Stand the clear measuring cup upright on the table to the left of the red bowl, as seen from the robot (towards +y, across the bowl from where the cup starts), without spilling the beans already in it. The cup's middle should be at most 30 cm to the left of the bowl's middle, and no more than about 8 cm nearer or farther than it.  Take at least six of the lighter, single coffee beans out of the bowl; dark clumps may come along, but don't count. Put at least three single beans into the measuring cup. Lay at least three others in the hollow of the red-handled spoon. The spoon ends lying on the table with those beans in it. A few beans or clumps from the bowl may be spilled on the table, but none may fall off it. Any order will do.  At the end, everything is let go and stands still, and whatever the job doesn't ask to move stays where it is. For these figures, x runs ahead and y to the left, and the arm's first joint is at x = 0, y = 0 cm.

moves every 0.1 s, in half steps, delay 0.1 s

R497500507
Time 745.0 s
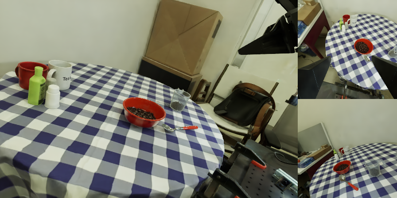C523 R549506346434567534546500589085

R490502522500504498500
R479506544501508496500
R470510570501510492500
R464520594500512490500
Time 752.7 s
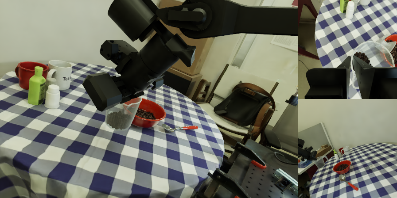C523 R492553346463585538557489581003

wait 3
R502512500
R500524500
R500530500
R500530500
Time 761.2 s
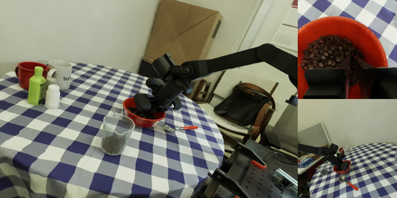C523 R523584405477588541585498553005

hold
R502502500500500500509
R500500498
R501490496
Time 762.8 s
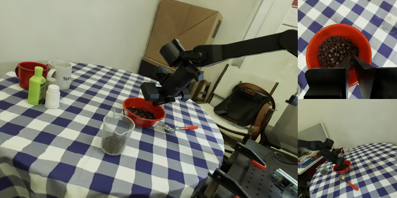C523 R526571400477588540585498553005

hold
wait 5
R479498475498490498500
R431488407494460491500
R386476327492428487500
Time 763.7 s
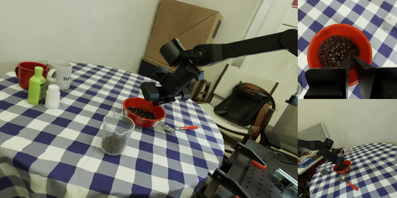C523 R523570397476589539582497557005

R374468272489410486500
R404470279492416487500
R446478345494442491500
R481490436497474496500
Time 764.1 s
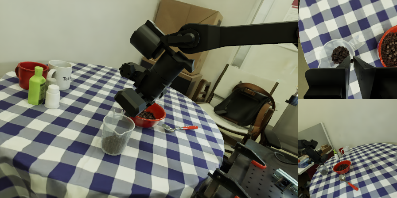C523 R503565356468593516539498592005

R497498492
R501500504
R498500500
hold
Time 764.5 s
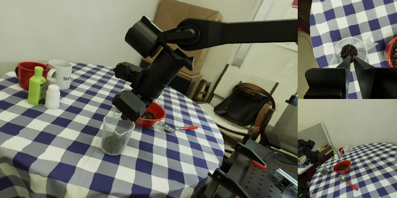C523 R502564352468594513533498594005

hold
hold
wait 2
R496510503
R491520504
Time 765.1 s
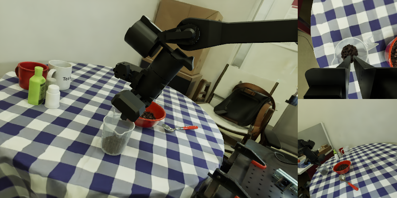C523 R502564351468594513533498594005

R487526506
R487526506
R491520504
R492520501
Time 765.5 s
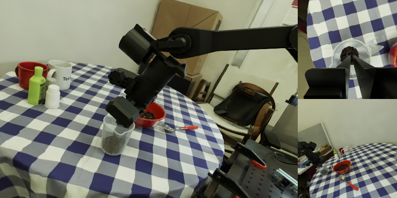C523 R500569352468594513533498594005

R489524504
R487528504
R487526506
R492520503
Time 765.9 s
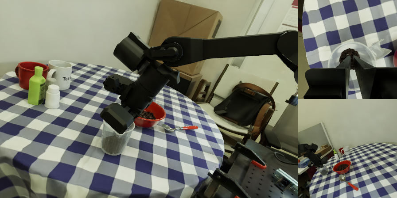C523 R498574353468594513533498594005

R496508503500502500514
R500502500500500500510
R500500500500500500505
hold
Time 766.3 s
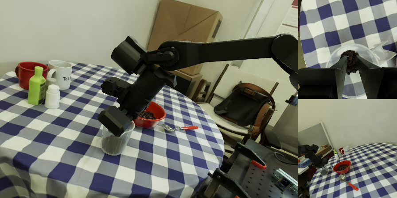C523 R497576353468594513533498594015

hold
hold
hold
hold
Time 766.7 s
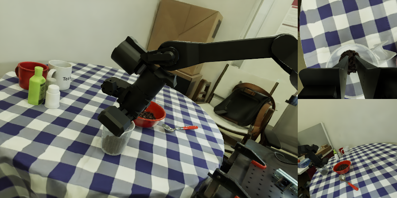C523 R497576353468594513533498594014

R502488498
R508478497
R510470498
R512472498
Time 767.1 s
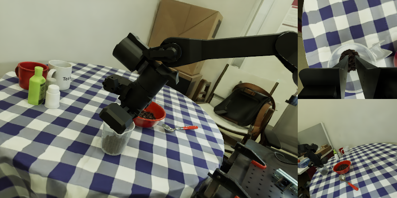C523 R497574353468594513533498594013

R508484497
R508482497
R510476498
R510472498
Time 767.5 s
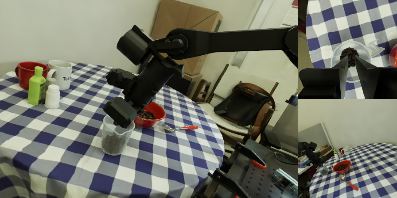C523 R499569353468594513533498594014

R510470498
R508480497
R504492497
hold
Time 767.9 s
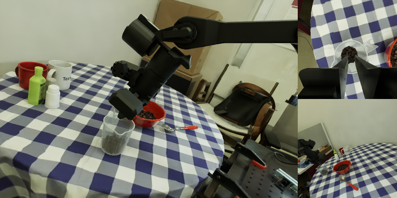C523 R500564352468594513533498594014

hold
hold
R507504515
R520510553500496502500
R544518598501494504500
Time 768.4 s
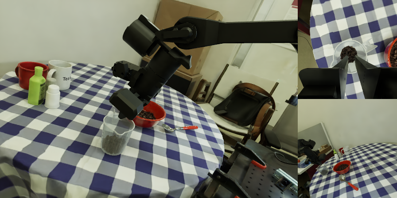C523 R501564354468594513533498594014

R566522632501490508500
R585524645502490510500
R599522643506490511500
R599520625508490511500
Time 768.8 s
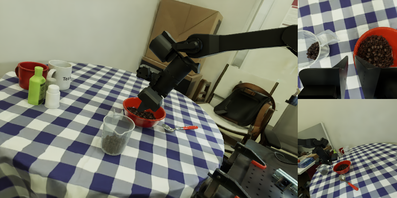C523 R515569380462592511528499596014

R584516595508492509500
R555510555505494507500
R522502522
hold
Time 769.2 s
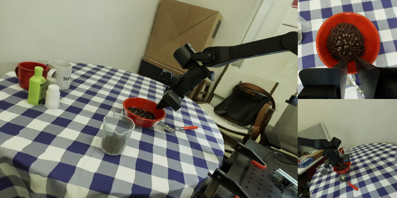C523 R530572397456589513523497597014

hold
hold
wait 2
R496510501
R490524500
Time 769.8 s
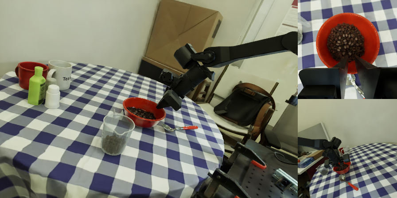C523 R529572397455589513523497597014

R488528502
R487528504
R493516505
R492518503
